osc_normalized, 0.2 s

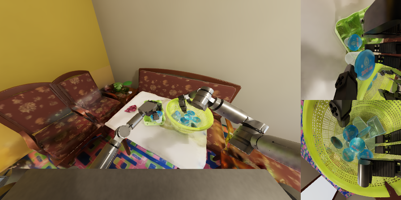R 552 -299 163, -52 -10 -85, -78 45 43, 88, tips -59 -44 148, -86 -145 146, -62 -164 144, -6 -90 64. L 487 -59 161, -15 -42 -89, 98 -16 -9, 38, tips -56 86 125, -68 142 127, -36 146 125, -11 105 32. Base. Camera 55 -2 664, 78 0 -63, 0 -100 1

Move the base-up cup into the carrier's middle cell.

[0.000, 0.000, 0.000, 0.000, 0.000, 0.000, -0.45, 0.000, 0.000, 0.000, 0.000, 0.000, 0.000, 0.000, 0.000, 0.000, 0.000, 0.000, 0.000, 0.046, -0.017, 0.021, -0.013, -0.006, 0.056, 0.42, 0.000, 0.000, 0.000, 0.000, 0.000, 0.000, 0.000, 0.000, 0.000, 0.000, 0.000, 0.000, 0.000, 0.000, 0.000]
